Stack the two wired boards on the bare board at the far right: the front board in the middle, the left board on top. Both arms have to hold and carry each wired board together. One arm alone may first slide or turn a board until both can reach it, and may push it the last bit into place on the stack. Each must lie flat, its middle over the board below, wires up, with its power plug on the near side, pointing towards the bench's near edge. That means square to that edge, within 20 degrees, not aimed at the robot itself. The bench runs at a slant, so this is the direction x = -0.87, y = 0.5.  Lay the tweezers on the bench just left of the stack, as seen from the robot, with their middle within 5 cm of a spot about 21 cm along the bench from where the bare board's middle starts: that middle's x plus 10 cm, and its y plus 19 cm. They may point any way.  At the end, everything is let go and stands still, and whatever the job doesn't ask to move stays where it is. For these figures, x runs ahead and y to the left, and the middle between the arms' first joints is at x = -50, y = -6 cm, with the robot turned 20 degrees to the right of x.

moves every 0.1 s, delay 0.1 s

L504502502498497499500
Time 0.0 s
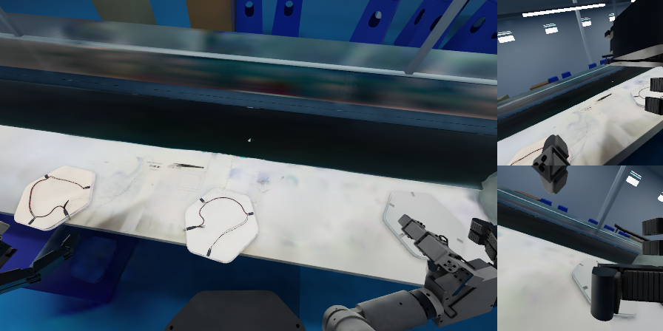C556 R600607283501532595405471511124e580608191 L384606280499536593600496503129e349594202

R498501500 L508503504496494498495
R498501500 L517507507493487496500e507507486
L525510511489482494500e515512482
L533513513486477492500
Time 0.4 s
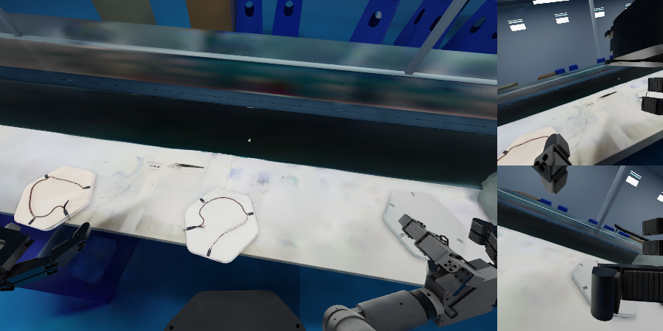C556 R600607283501532595405471511124e580608191 L391610282485548587597491522124e356598198

L537515515484474491500
L539515516483472491500
L539515517483472491500
L539515517484472491500
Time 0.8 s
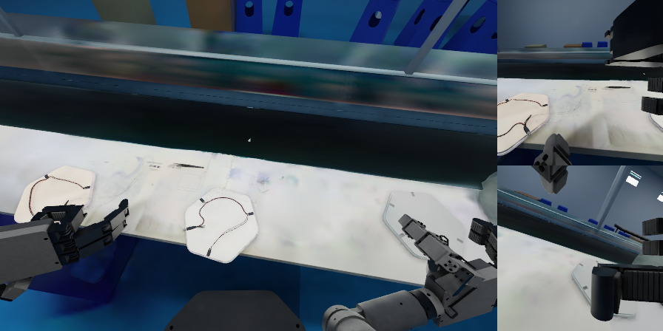C556 R600607283501532595405471511124e580608191 L408617289463572559578490562124e375606193

L538515518484472491500
L538515518484472491500
L539516517483472491500
L539515517483472491500
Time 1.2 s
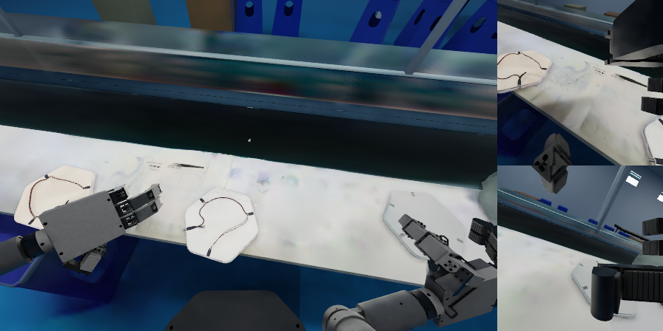C556 R600607283501532595405471511124e580608191 L425625296458589519544501590124e401606192

L538514517484472491500
L532512515486476493500
L529511513487480493500
L519507509491486495500
